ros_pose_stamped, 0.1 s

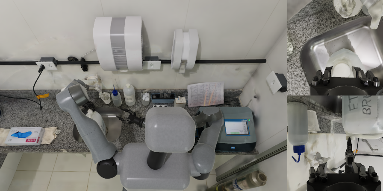R 395 240 183, 42 91 0, -91 42 -1, 64. L 439 467 135, 2 -1 -100, -35 -94 1, 49. Camera -193 27 1265, 56 3 -83, 2 -100 -2
right_pose: {position: {x: 0.3951, y: 0.2399, z: 0.1834}, orientation: {x: -0.383, y: 0.595, z: 0.378, w: 0.597}}
right_gripper: {position: 0.0638}
left_pose: {position: {x: 0.4392, y: 0.4666, z: 0.1347}, orientation: {x: 0.984, y: -0.176, z: 0.011, w: 0.005}}
left_gripper: {position: 0.0492}

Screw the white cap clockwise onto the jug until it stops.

right_pose: {position: {x: 0.3952, y: 0.2398, z: 0.1833}, orientation: {x: -0.383, y: 0.595, z: 0.378, w: 0.597}}
right_gripper: {position: 0.0652}
left_pose: {position: {x: 0.4337, y: 0.4700, z: 0.1304}, orientation: {x: 0.984, y: -0.176, z: 0.003, w: 0.001}}
left_gripper: {position: 0.0098}
